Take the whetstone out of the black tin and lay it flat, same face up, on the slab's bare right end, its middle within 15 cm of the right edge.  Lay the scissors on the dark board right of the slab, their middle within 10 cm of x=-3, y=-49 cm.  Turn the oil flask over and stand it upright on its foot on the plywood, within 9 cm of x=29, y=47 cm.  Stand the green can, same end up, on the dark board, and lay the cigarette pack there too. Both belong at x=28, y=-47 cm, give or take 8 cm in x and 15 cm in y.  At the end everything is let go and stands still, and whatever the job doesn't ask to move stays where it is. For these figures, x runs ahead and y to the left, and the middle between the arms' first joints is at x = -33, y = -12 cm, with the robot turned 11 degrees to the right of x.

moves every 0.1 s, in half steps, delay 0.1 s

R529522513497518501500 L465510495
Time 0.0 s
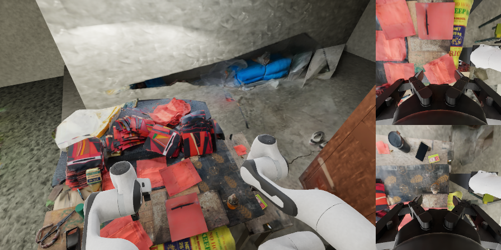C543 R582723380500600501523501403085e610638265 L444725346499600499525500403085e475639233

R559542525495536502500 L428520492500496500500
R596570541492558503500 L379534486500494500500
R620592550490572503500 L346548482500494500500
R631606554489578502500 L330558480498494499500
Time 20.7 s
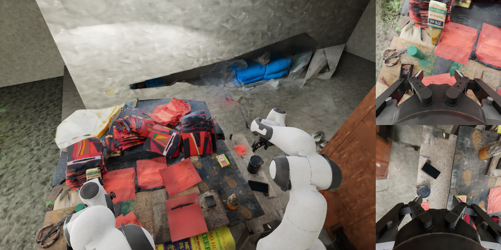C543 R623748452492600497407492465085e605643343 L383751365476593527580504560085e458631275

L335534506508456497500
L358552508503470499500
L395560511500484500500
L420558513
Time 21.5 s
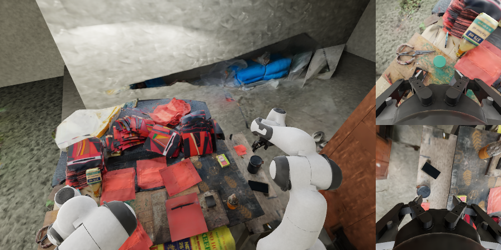C543 R623748452492600497407492465085e605643343 L357759362472593524564500577085e445636289

L485502516499506502500
L486504514499506502500
L489506513
L493506508
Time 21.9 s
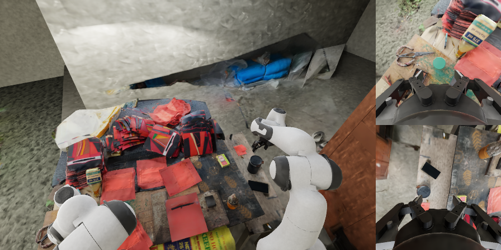C543 R623748452492600497407492465085e605643343 L356759363471593524565500576085e445636290

L494506504
hold
hold
hold
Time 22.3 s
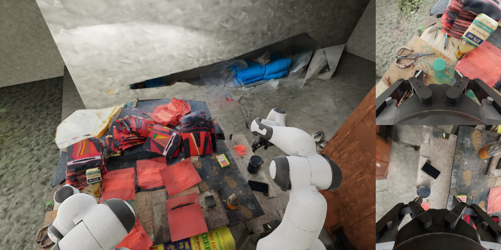C543 R623748452492600497407492465085e605643343 L356760364472593524566501575085e444637291

L503496499
L503496499
L503498499
L503498499
L503498499
L503498499
L503498499
L503498499
L503498499
L503498499
L503498499
L503498499
L503498499
L495526507
L488552515
L479584522
L469608527
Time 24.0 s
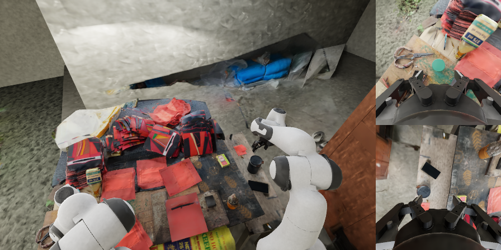C543 R623748452492600497407492465085e605643343 L356763365472593525565499576085e442638294

L464606527
L461594528
L465564523
L471538519
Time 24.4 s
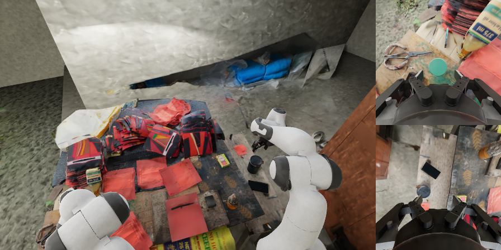C543 R623748452492600497407492465085e605643343 L353776367472593524565500576085e436643301

L479520516
L483512511
L488510508
L489510507
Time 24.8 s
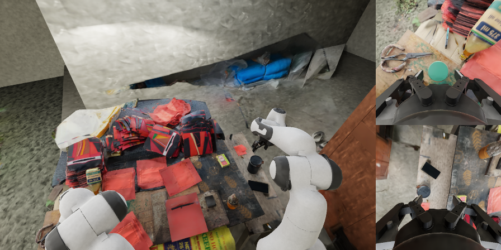C543 R623748452492600497407492465085e605643343 L352777369472593524565500576085e433645303

L492510503
L497508503
L499504502500500500460
L500500500500500500460
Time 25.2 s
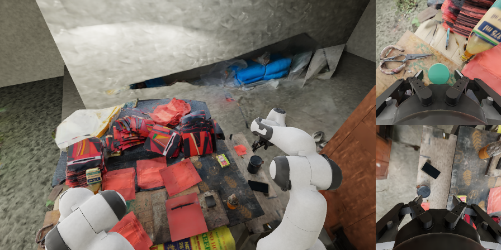C543 R623748452492600497407492465085e605643343 L350779369472593524566500575082e432647304

L501498498500500500460
L501496498500500500460
L501496498500500500460
L503496499500500500460
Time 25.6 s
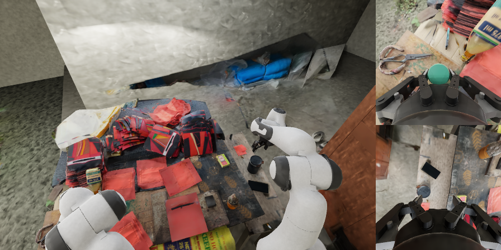C543 R623748452492600497407492465085e605643343 L350779369471593524566500575047e432647304

L503498499500500500460
L503498499500500500460
L503498499500500500460
L503498499
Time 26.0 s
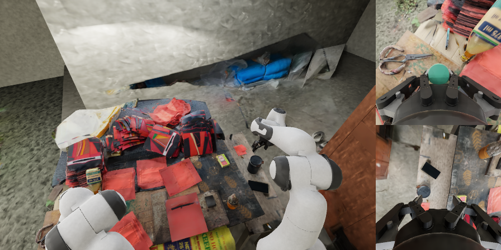C543 R623748452492600497407492465085e605643343 L350779369471593524566500575047e432647304

L503498499
L503498499
L503498499
L503498499
L503498499
L503498499
L503498499
L503498499
L503498499
L503498499
L503498499
L503498499
L503498499
L503498497
L503498497
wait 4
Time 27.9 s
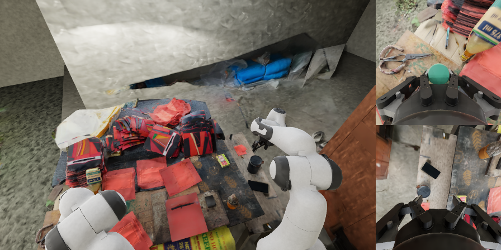C543 R623748452492600497407492465085e605643343 L351778369472593524566500575047e433646304

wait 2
L497468501
L497434501
L521396508501504498490
L547372511498508495490
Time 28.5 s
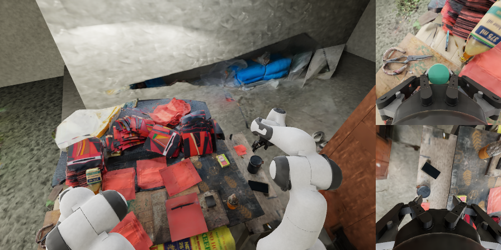C543 R623748452492600497407492465085e605643343 L350774370470592525566501575047e435645302

L603398526496516494490
L647432535494522493490
L679470540492526493490
L691494543492528493490
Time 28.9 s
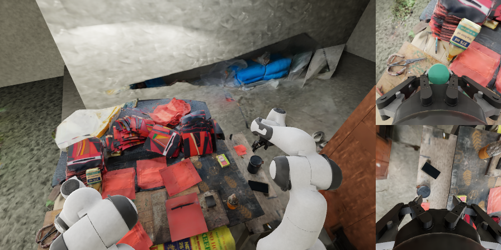C543 R623748452492600497407492465085e605643343 L366758378474592528575500566047e446637294

L687500543491528495490
L681498543491528495490
L675494545493528497490
L673492546493528497490
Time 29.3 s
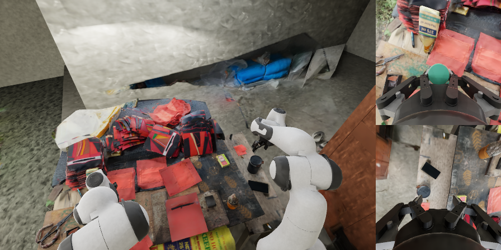C543 R623748452492600497407492465085e605643343 L395759386481594530585500552047e454634290

L671490550493526497490
L671492552493526497490
L667494557494526498490
L665496561494528500490
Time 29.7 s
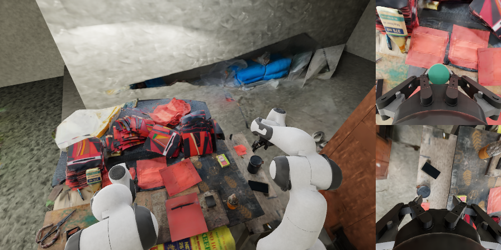C543 R623748452492600497407492465085e605643343 L423758396488594532593499537047e459633289

L662498564496528500490
L660498569496528500490
L656500581496526500490
L655504589496526500490
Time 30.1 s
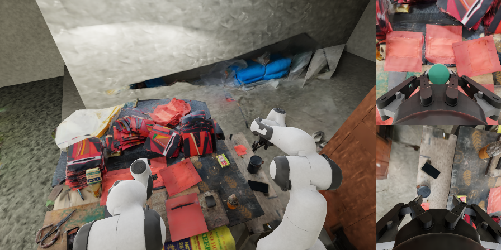C543 R623748452492600497407492465085e605643343 L447757403493594534597499522047e463633290

L655510598497526503490
L656516602497528503490
L657520605497528501490
L656520607497526501490
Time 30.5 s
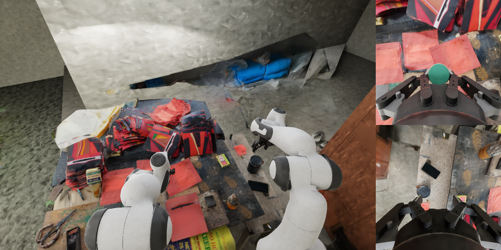C543 R623748452492600497407492465085e605643343 L476755415500593536600499503047e467636298

L656520608497526501490
L657520611497526503490
L658520614497526503490
L660522614497526503490
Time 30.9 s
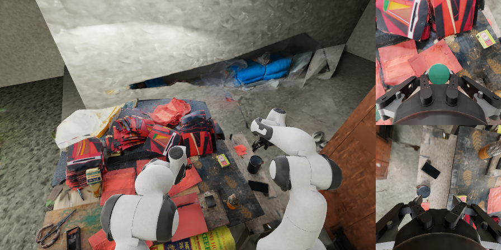C543 R623748452492600497407492465085e605643343 L501756426506593536599499486047e472641308

L661522617499528502490
L661524617499528502490
L655530617499528504490
L648536616500530504490
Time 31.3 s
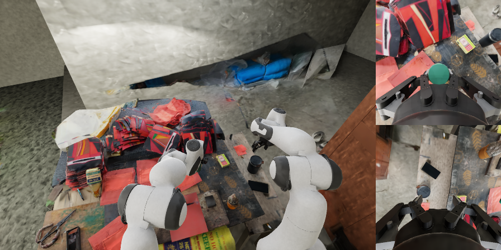C543 R623748452492600497407492465085e605643343 L524756437512593536596498473047e477648318

L609564597500522504490
L570592580499514504490
L527598559499506504490
L501588548498502506490
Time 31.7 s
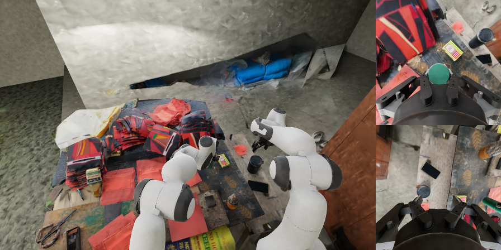C543 R623748452492600497407492465085e605643343 L543764446516593534593498462047e484660329

L491564541
L490544537
L494534534
L495532530
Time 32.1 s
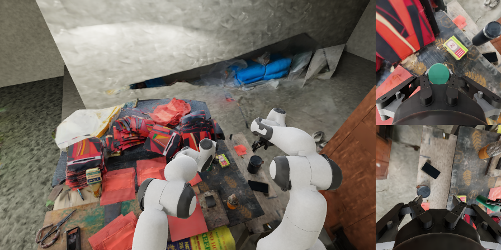C543 R623748452492600497407492465085e605643343 L543772447515593533593498462047e485666333

L495526530
L494522528
L493516529
L494514528
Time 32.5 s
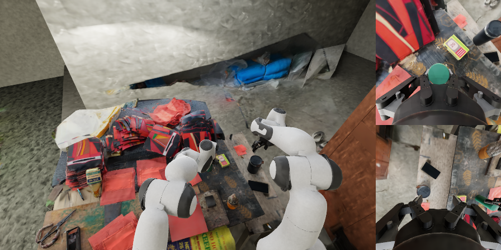C543 R623748452492600497407492465085e605643343 L543773447515593533592498462047e486667333

L494514528
L494514528
L495514524
L497510518
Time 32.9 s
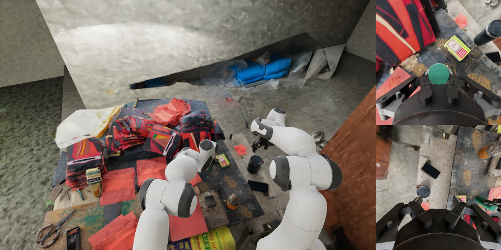C543 R623748452492600497407492465085e605643343 L542774449514593534592500461047e486668334

L500506511500500500539
L500500504501498498539
L501498498500498500539
L500498496500500500531
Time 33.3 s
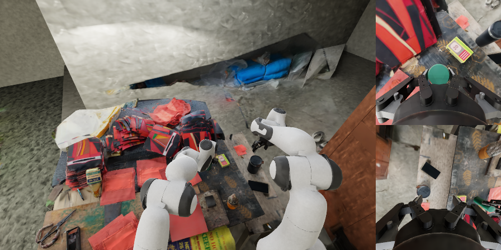C543 R623748452492600497407492465085e605643343 L542775451514593535592500461059e486670335

L500500494498500499522
L498500493498498499513
L498500493
L498500493
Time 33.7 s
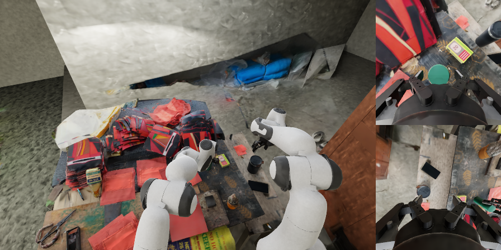C543 R623748452492600497407492465085e605643343 L542775451514593535592501461085e486670335

L498500493
L498500493
L498500493
L498500493
L498500493
L498500493
L498498495
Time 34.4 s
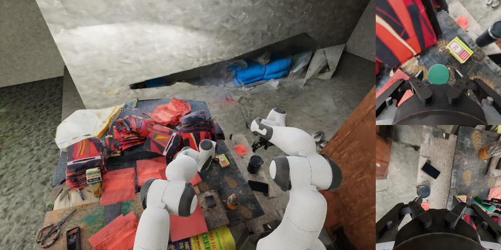C543 R623748452492600497407492465085e605643343 L542776451514593535592500462085e486670335

L499496497
L499496497
L499496497
L499496497
L497496497
L497498497
hold
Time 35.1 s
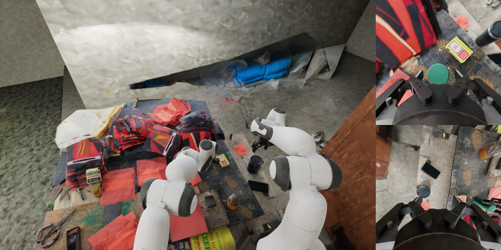C543 R623748452492600497407492465085e605643343 L542775451514593534592500462085e486670335

hold
hold
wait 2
L495466490
L491434477
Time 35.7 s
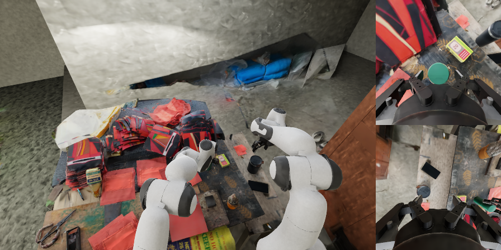C543 R623748452492600497407492465085e605643343 L542775450514593534592500462085e485669334

L463398452
L436372431497502501500
L386400412494504504493
L348438399493508506493
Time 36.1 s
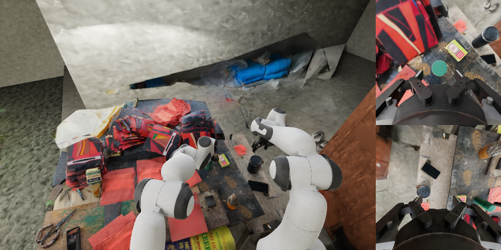C543 R623748452492600497407492465085e605643343 L536759445515593534593499463083e480658327

L320476393493508508490
L312498392491510507495
L317502396493510506491
L325498403497510503495
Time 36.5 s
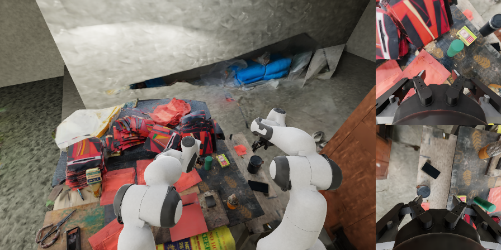C543 R623748452492600497407492465085e605643343 L508757431512595527592500462071e471645315

L330492407499510504491
L333490411500510504495
L334488413500510504491
L333488415500510504495
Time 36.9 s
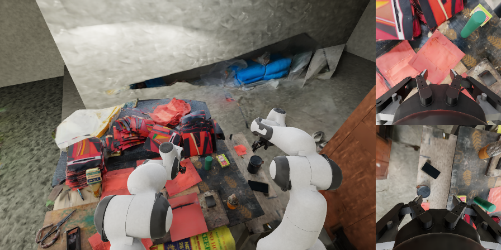C543 R623748452492600497407492465085e605643343 L485758419511597523592499460062e465639305

L333488417500510504492
L332488419498510506500
L330490418498510506494
L331492421496512505500
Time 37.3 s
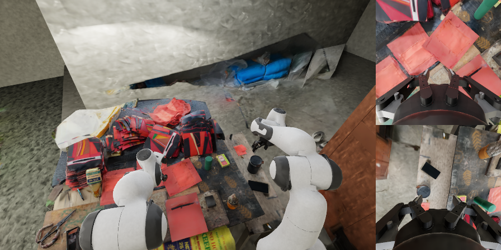C543 R623748452492600497407492465085e605643343 L455758404509597521591501458052e462635294

L330494425496512505495
L331496427496512505500
L329498431497510503500
L331500432497510503500
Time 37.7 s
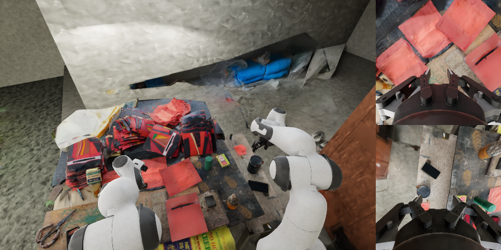C543 R623748452492600497407492465085e605643343 L428758391507598517590501456047e459633289

L330502435495510502500
L327504436495512502500
L323506441494512504500
L317510447494512504500
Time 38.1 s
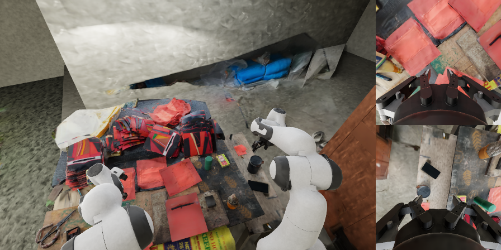C543 R623748452492600497407492465085e605643343 L403759377506599514589501455047e454633287

L311516452493512506500
L306522452492514505500
L302524453490514505500
L298526451489514507500
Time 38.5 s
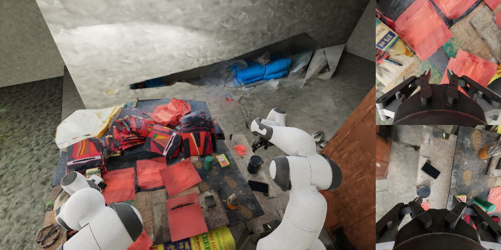C543 R623748452492600497407492465085e605643343 L378760365505599511588501453047e447635289

L296526452489514507500
L294528452489514507500
L293528449489514507500
L289530448489514507500
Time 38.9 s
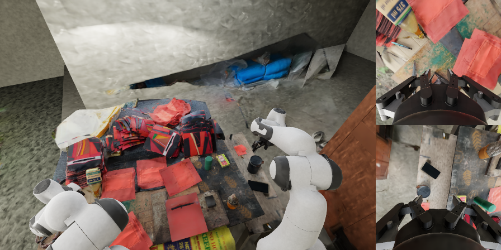C543 R623748452492600497407492465085e605643343 L355762356503600508587501451047e437640292

L291536448487514506495
L293540449487512506495
L314566459488512504500
L333590471490512505500
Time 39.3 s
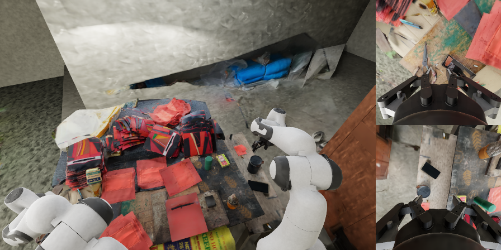C543 R623748452492600497407492465085e605643343 L327766344501600504586501450042e423649297

L370614487492512503500
L399626500495512502500
L424612509497510503500
L435594518499510504500
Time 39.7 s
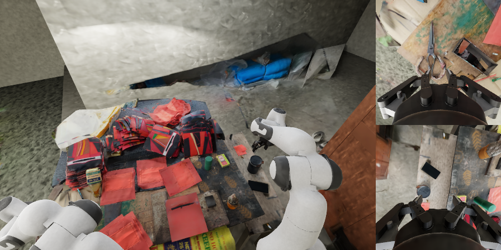C543 R623748452492600497407492465085e605643343 L315781339503600499586497448042e412660300

L445560522502508507500
L453532523503508508500
L458514520503508508500
L463508518504508506500
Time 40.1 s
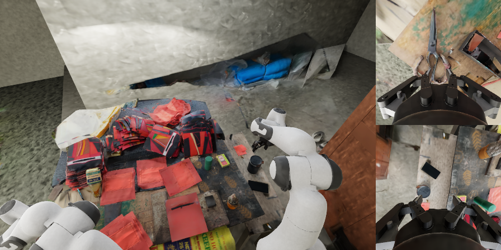C543 R623748452492600497407492465085e605643343 L313788339503600498585497448042e408666303

L466508517504508506500
L468510516502508505500
L472512513502506505500
L479510509
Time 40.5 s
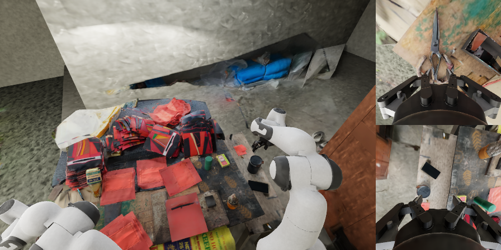C543 R623748452492600497407492465085e605643343 L310787340502600499584498446042e407668303

L487508506
L495502502
hold
L501494498
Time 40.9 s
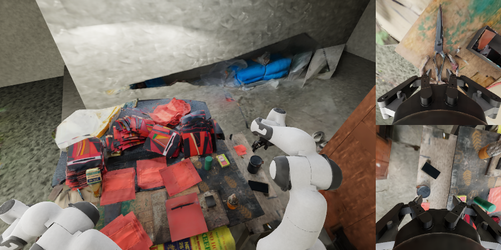C543 R623748452492600497407492465085e605643343 L308789342500600500583500445042e406670304

L503494497
L503496497
L505496498
L505496498
L505496498
L505496498
L505496498
L505496498
L505496498
L505498498
L505498498
L505500498
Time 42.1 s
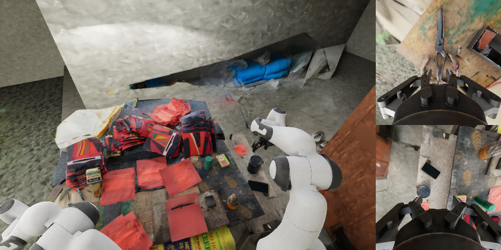C543 R623748452492600497407492465085e605643343 L307789342500600500583500445042e406670303

L505500498
L505500498
hold
hold
hold
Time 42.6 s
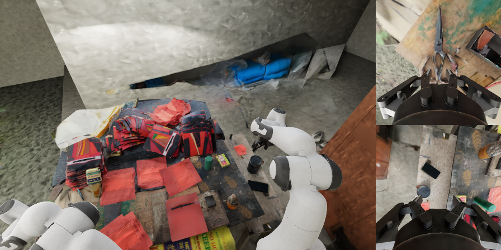C543 R623748452492600497407492465085e605643343 L308789341500600500584500445042e406669303

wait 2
L493508495
L486516491500498500500
L486526491
L488538493
L490546498
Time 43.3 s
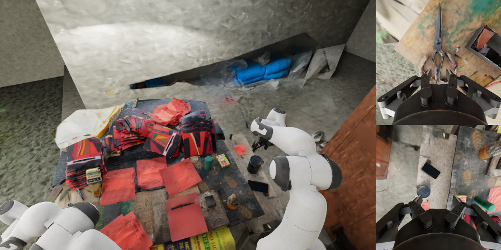C543 R623748452492600497407492465085e605643343 L308789340501600500584499446042e406670303

L489550502
L488542504
L487530506
L486520508
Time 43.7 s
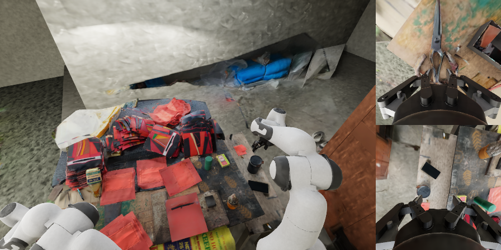C543 R623748452492600497407492465085e605643343 L309794339501600499584499446042e405671304

L485514507
L484514509
L486514508
L486514508502500501460
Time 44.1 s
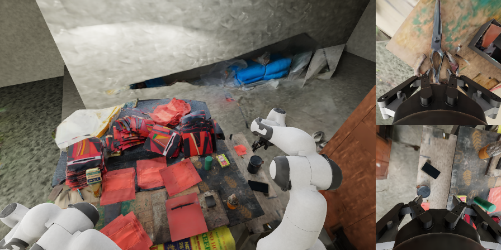C543 R623748452492600497407492465085e605643343 L308794339501600499584499446042e404672304

L486510508502500501460
L489506507502500501462
L495504502500500500471
L497504501500500500475
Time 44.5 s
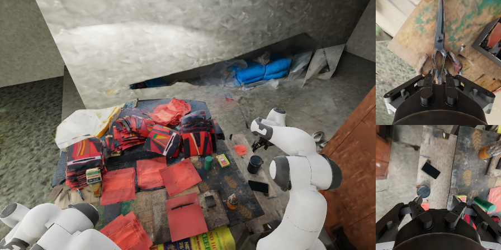C543 R623748452492600497407492465085e605643343 L307795340500600500584500446025e404673304

L498504499500500500475
L498504499500500500475
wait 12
L500468500
L503432499
L509382499
L520338497
L566322506497506497490
